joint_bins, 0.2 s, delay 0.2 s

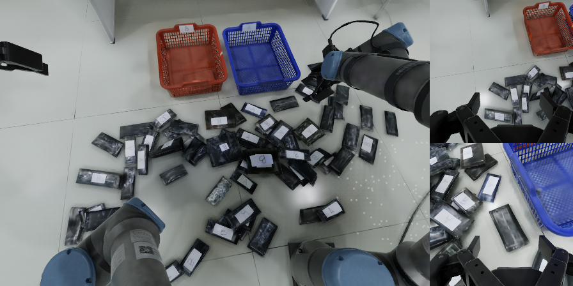R joints -96 -118 -100 -55 125 -88, 599 -343 94, 2 57 -82, 99 -14 -7, 87. L joints -45 -53 -110 -85 71 40, 369 368 442, 48 3 -87, 2 -100 -2, 88. Camera 75 1 753, 42 0 -91, 0 -100 1

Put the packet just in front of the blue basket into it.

125 122 129 131 133 119 255 128 128 128 128 128 128 255
